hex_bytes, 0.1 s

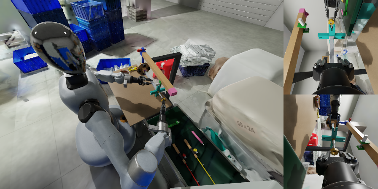R 169 701 529, 16 -7 99, -7 -100 -6, 34. L 87 694 743, 99 2 -15, -2 100 3, 40. Camera 1304, 0 76 65, 100 0 0

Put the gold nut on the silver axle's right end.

800800800800800800FFF7F98067FF7F47E5803FFF
